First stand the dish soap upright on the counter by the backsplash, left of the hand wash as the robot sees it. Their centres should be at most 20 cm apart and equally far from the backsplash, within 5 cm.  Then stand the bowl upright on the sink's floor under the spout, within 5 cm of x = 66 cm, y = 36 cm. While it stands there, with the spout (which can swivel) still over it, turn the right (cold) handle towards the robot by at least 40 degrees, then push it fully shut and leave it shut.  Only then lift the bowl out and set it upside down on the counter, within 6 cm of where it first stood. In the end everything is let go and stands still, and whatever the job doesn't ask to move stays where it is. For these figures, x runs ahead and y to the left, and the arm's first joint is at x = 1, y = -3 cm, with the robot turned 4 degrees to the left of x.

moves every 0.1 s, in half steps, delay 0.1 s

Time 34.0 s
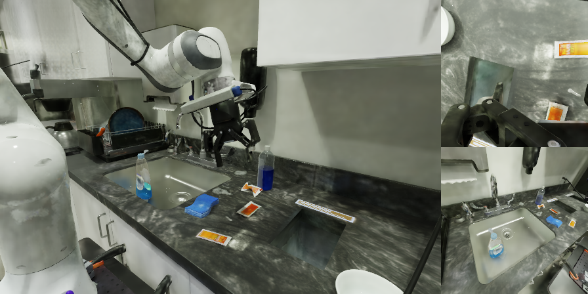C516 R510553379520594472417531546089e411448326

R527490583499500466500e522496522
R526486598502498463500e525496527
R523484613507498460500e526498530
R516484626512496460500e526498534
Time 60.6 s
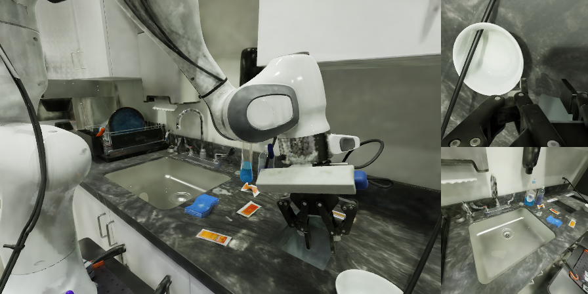C516 R549576335520597488419524554040e437450338

R520486490495502496500
R513492492
R506498496
hold
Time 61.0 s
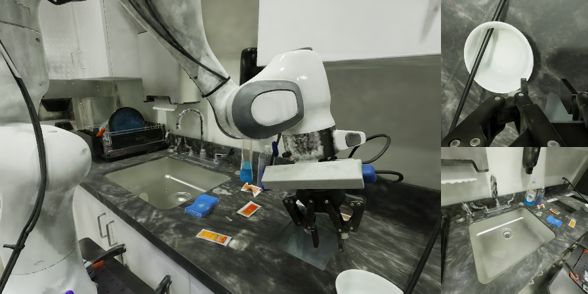C516 R552575334522597486420526554040e438450339

hold
hold
hold
hold
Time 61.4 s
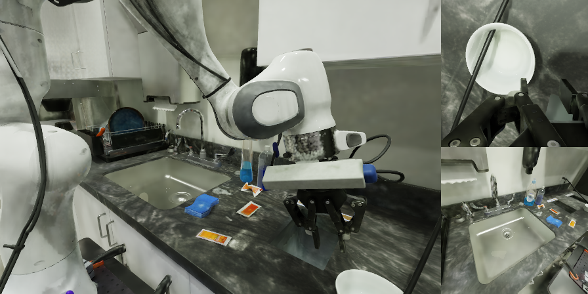C516 R552575333522596485420526553040e438450340

hold
hold
hold
hold
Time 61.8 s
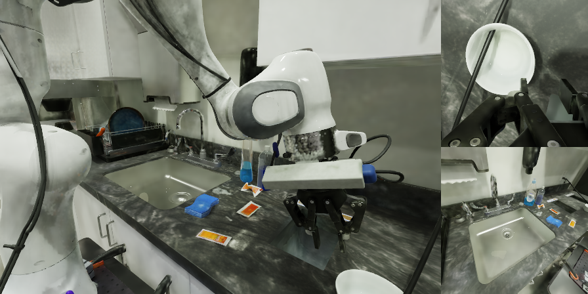C516 R552575333522596485420526554040e438451340

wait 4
R502518494
R506536487
R511560480
R518578472
R517582468494498500500
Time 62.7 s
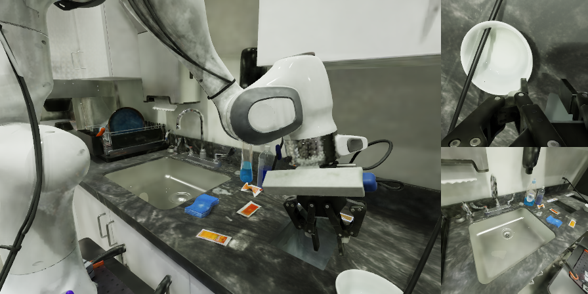C516 R552578334522597488420524555040e440452344

R517580468493498502500
R518570472494498500500
R522560478
R524554481
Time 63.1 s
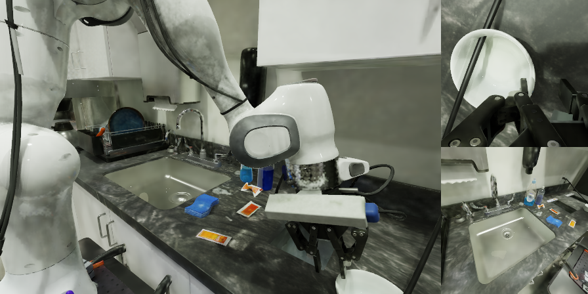C516 R553588331521597486420525555040e447455352

R523552482
R518542483
R515530486
R512520489498500499461
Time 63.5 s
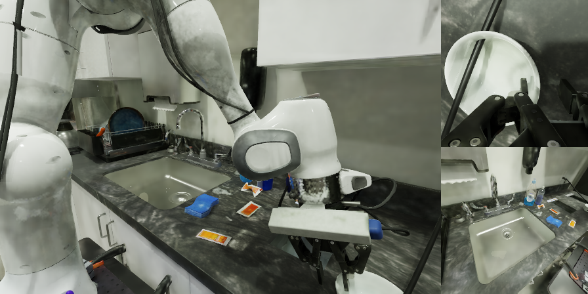C516 R555593330521597486420526554040e452458354

R511516491500500500461
R511514493500500500464
R509514492500500500473
R507514492500500500483
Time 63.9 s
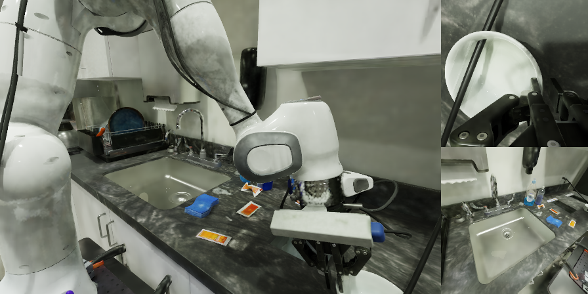C516 R555594329521597486420526554013e453459355

R504510493500500500493
R499510496500500500495
R495510496497500501495
R494510498497500501495
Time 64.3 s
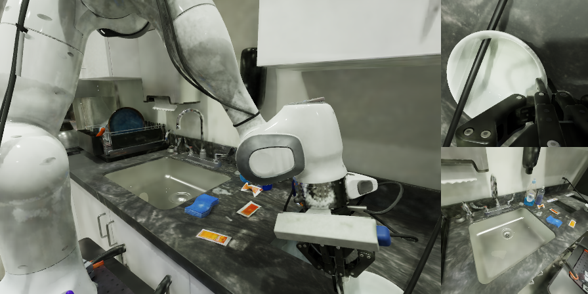C516 R557594329522597486420526554006e454460355

R492510497
R492510497
R492510499
R492510499
R492496499
R492482499
R491454501
R488426504
R482398523
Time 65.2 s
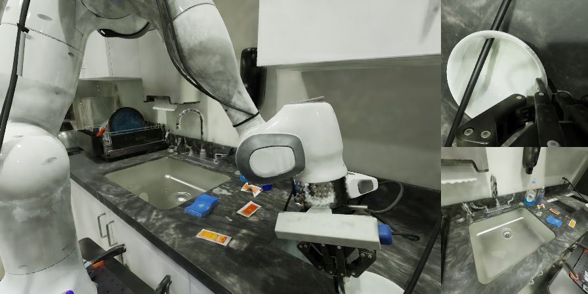C516 R557593328522596484420527553006e453459354

R471382543
R462400555508502501495
R456428555510502501495
R453458545511502504495
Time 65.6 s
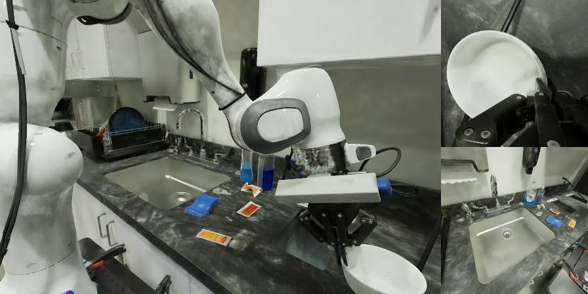C516 R557579332523595481420530552006e445454350

R454478537509502505495
R460484531507502504495
R466486526505502504495
R469486523506502502495
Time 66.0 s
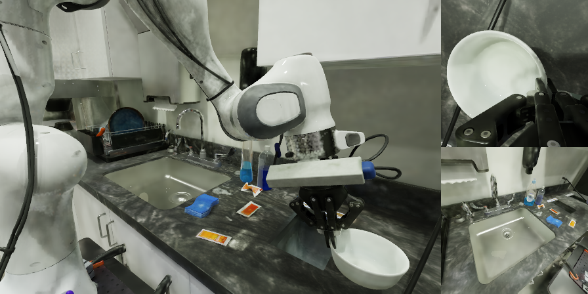C516 R554575337523596484420528553006e440451343

R470486521
R468486521
R471488518505502504495
R472490514505502504495
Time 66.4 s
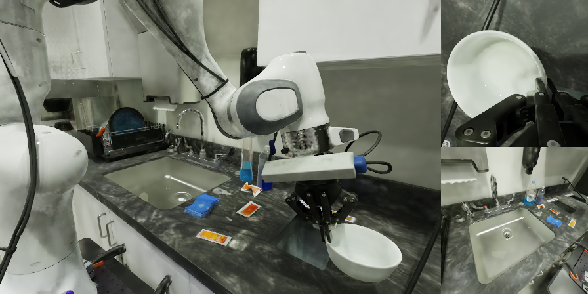C516 R553574339523596484420528553006e439451341

R475492511
R478492507
R478494507
R479494506
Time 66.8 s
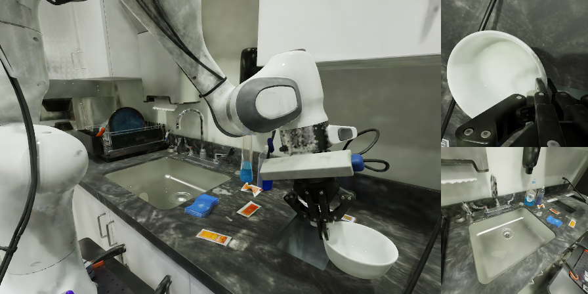C516 R552574340522596484420527553006e438450339

R481494506
R488494504
R492496504
hold
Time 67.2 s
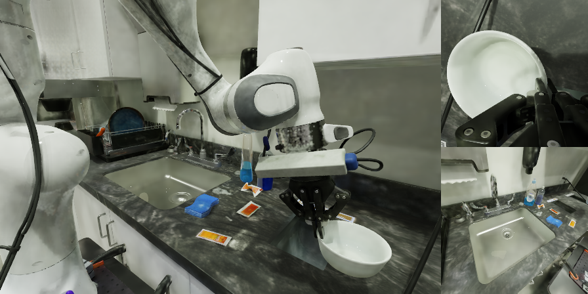C516 R550573340521597485420526554006e436450336

hold
hold
R504502499
R505502498
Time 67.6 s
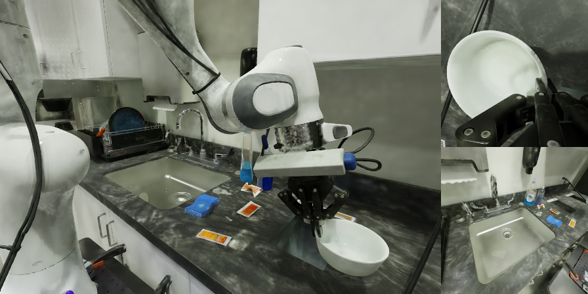C516 R549573341521597487420525554006e436450334

R505502498
R506502496
R506502496
R506502496
R505500498
R505498498
R506496500
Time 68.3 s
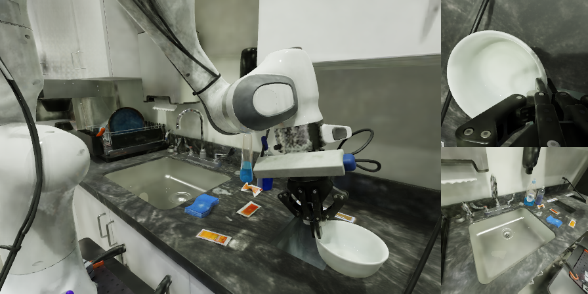C516 R549573341521597486420525554006e436450335

R506496500
R504498501
hold
hold
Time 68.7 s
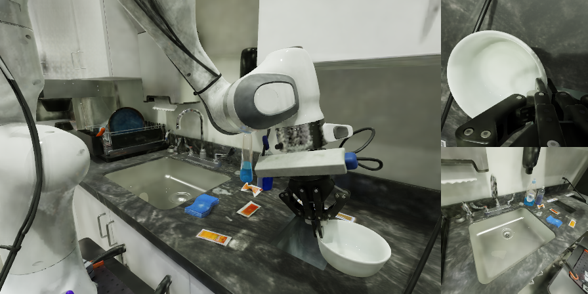C516 R550573341521597485420526554006e436450335

hold
R487500527500496500495
R476500553500490500495
R461498578500486500495
R449498593502484501495
R440498596504482501495
R446496571506486502495
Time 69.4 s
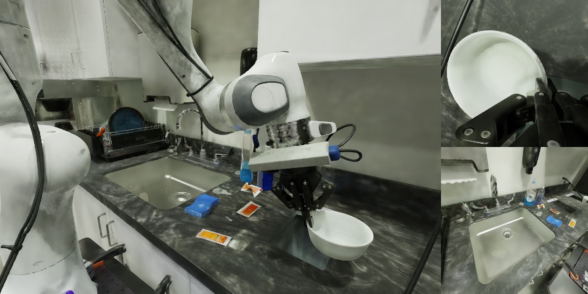C516 R547573351523596485417528549006e435449335

R445494568504486501495
R443494569503484503495
R439494581503482503495
R446494566503486503495
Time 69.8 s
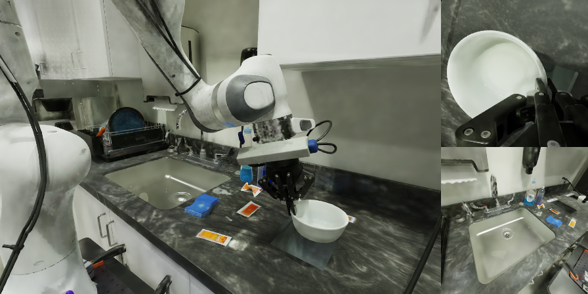C516 R542573362524596487414527543006e433449333

R446494566501486503495
R445494568501484503495
R442494577501482503495
R450494561501486503495
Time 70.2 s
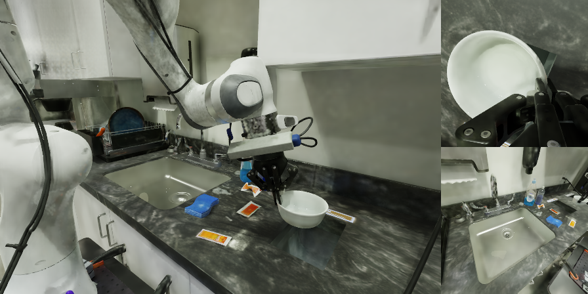C516 R537573373524596490411527538006e432449332

R447494562499486502495
R444494565499486502495
R439496574499482502495
R448496559499486502495
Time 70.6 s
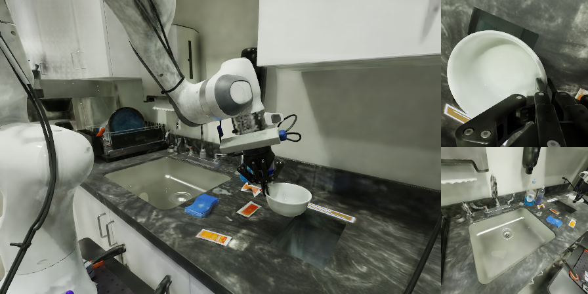C516 R531573384525597492409526532006e432449333

R447496558499486502495
R444498559499486502495
R438498570499484502495
R445500555499486502495
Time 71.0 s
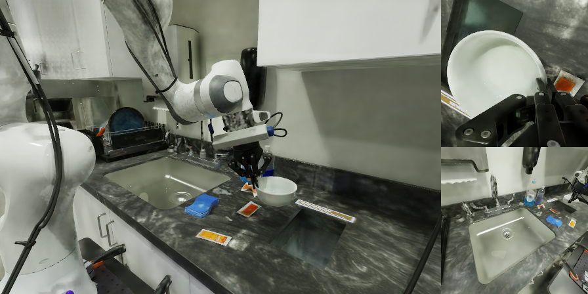C516 R526573394525596493407526525006e431449335

R445502557499486502495
R442504558499486502495
R439506568499484502495
R448506554499486502495
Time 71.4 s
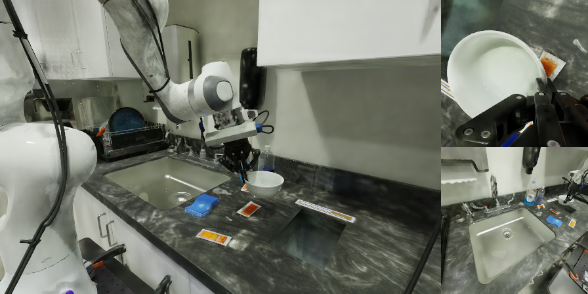C516 R519572404526596496405527518006e431449336

R447510558499486502495
R446512560499486502495
R440512570499486502495
R450510559499488502495
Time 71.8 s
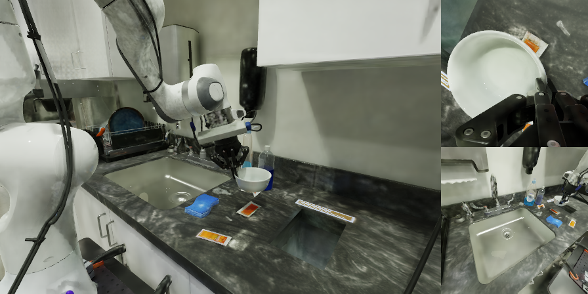C516 R512573414526596497404526511006e430449339

R451512564500488500495
R454512567500486500495
R449512576500484500495
R458510562500488500495
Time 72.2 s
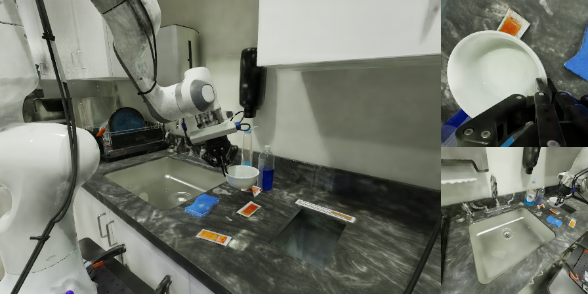C516 R504575423526597498404526504006e429449343

R457512564500486500495
R454514567500486500495
R447514575500484500495
R456512561500486500495
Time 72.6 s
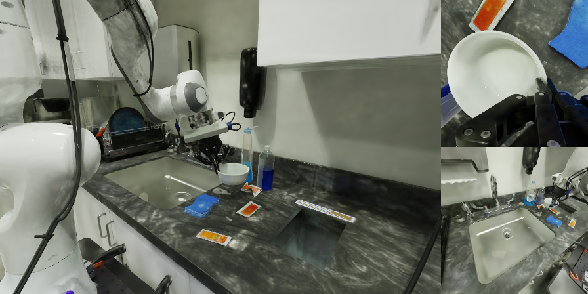C516 R497576432526597500403526498006e428449348

R455514563500484500495
R453516564500484500495
R446518571500482500495
R457514557500484500495
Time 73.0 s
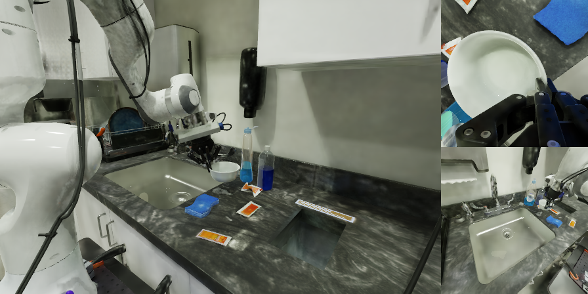C516 R489578441526597502404526492006e427450354

R454516560500482500495
R453516562500482500495
R445518570500480500495
R455514557500484500495
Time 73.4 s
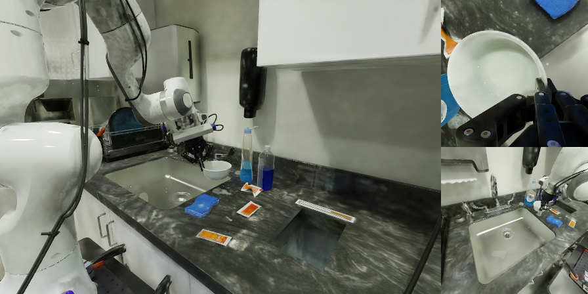C516 R482581450526597504405526485006e425452359

R453516558500482500495
R452518562500482500495
R445520570500480500495
R455516557500484500495
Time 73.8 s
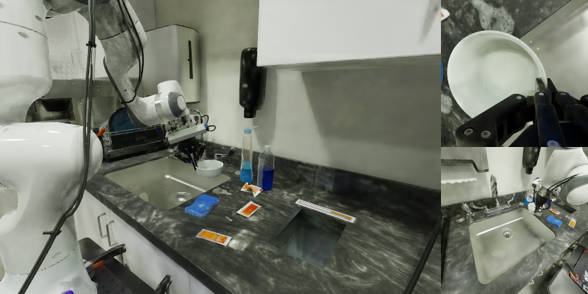C516 R474583458526597505406526479006e423453365

R454518560500484500495
R452518562500482500495
R445518570500480500495
R455516557499484502495
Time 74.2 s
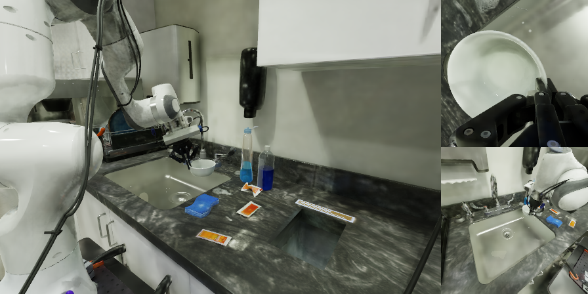C516 R466586467525596507408526472006e420456371

R454516560499482502495
R453518562500482500495
R446518571500480500495
R455516557500484500495
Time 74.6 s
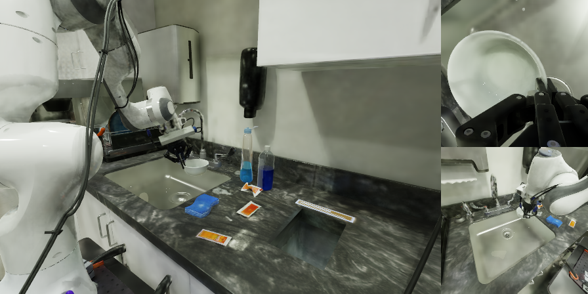C516 R458588476524597509410526465006e418459376

R452516560500484500495
R451518564500482500495
R445518570500480500495
R455514557499484502495
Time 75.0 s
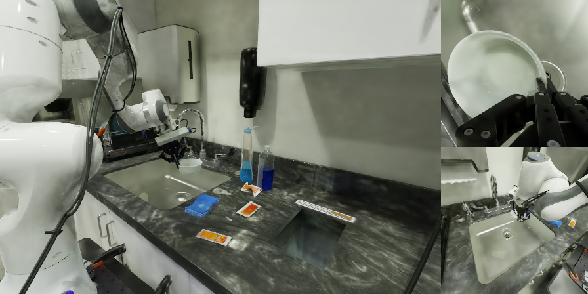C516 R450591484524596511413526459006e417462381

R455518559499484502495
R453520562498482499495
R447522569498482499495
R458518555498484499495
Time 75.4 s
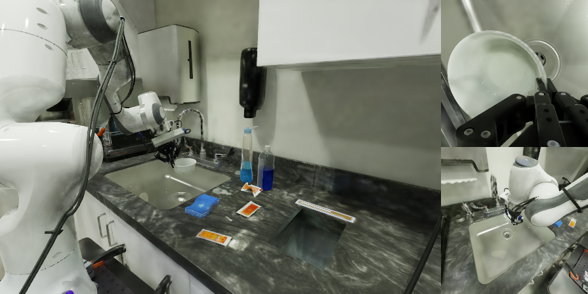C516 R442594493523596514416526453006e415466387

R460528554496486499495
R462536555496486499495
R458544562496486499495
R468536550496488499495
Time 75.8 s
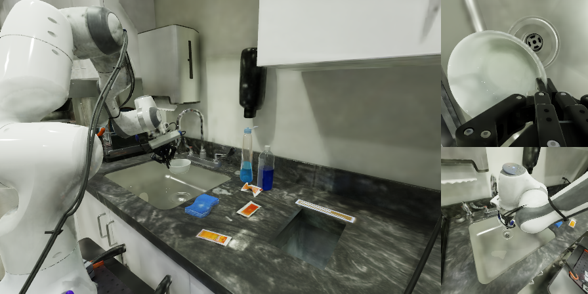C516 R435598501522596516419527448006e413471393

R474550546496490499495
R481560542496492499495
R483572545496494499495
R488558536496494499495
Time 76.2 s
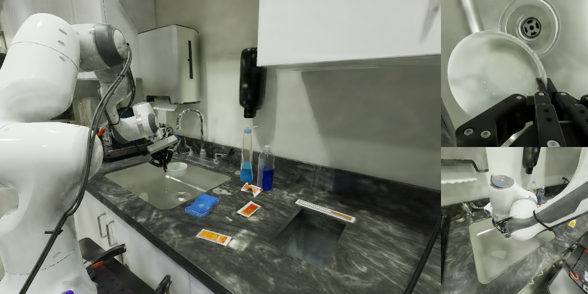C516 R430606507521596516421526445006e412479399

R490566537
R492568535
R495560532
R499560527
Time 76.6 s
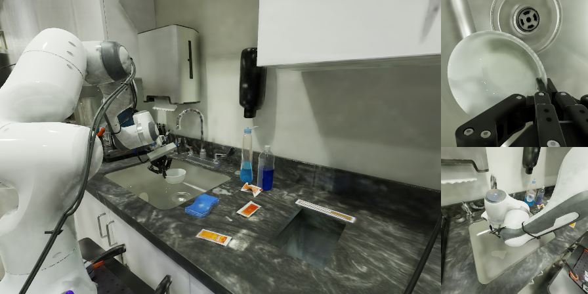C516 R427616511521597514422526443006e411487404

R503554522
R504542518
R505536516
R506530515
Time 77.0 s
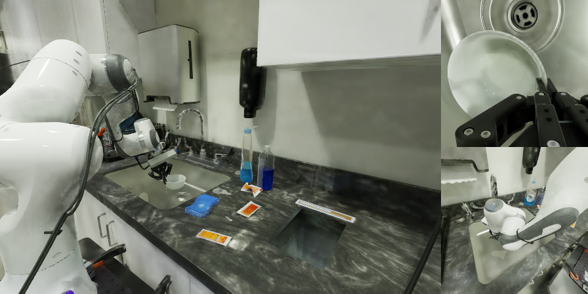C516 R427625512521597513422525443006e411494408

R504524512
R504518512
R505516510
R505514510
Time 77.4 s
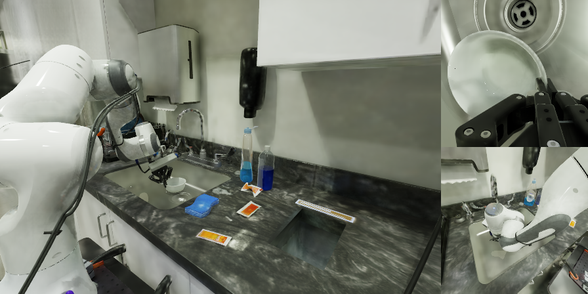C516 R427629513521597513422525443006e411497410

R506516508
R506520506
R506520506
R507520504
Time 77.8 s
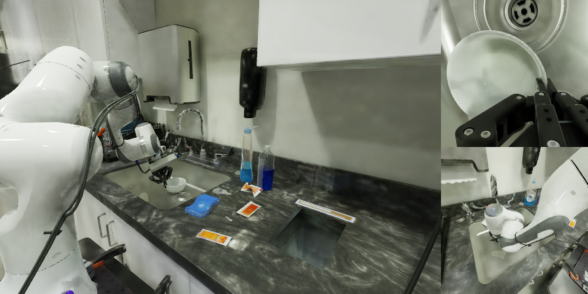C516 R426630514521597514421525444006e411498410

R506520502
R506520502
R506520500
R504518499
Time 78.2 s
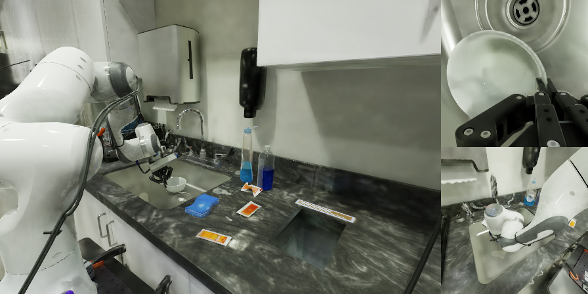C516 R427630514521597515422526443006e411498410

R505518498
R503518497
R503518497
R503510499500500500514
R500500500500500500508
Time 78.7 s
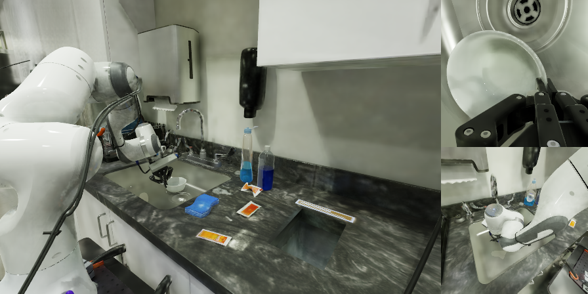C516 R427630514521597515422526443006e412498410

R500500500500500500526
R501496503500500500517
R501494503500500500516
R504494501500500500506
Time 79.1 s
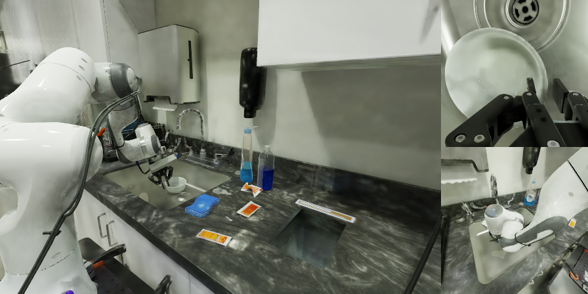C516 R426631514521597515422526444030e412499410

R504496499
R503496499
R503496499
R501496498
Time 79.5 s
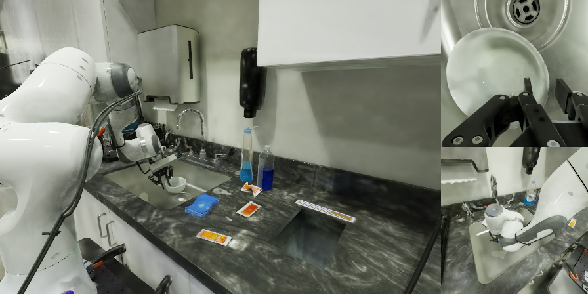C516 R427631514521597515421526444032e412499410

hold
R501496498
R499496497
R494472494
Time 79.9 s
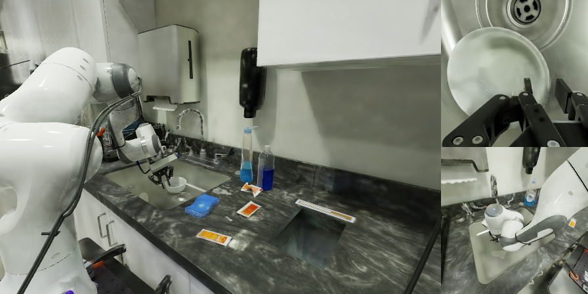C516 R427630515521597515422526444032e413498410

R489446488
R488412479
R491386465498498499500
R519376443498494499500
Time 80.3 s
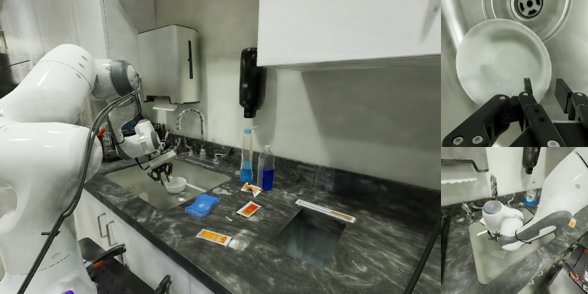C516 R425624516521596517422527444032e413495408

R547378425499490497500
R577388410497486497500
R595400401496480499500
R599406401498478499500
